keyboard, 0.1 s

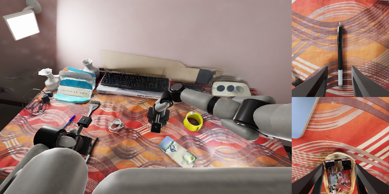R 61 642 414, -2 100 -8, -98 0 20, 45. L -259 606 282, 7 94 34, 98 1 -22, 34. Base. Camera 673, 0 72 69, 100 0 0

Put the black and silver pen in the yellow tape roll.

R> a3 r5 j1 x1 L> d4 f4 w1
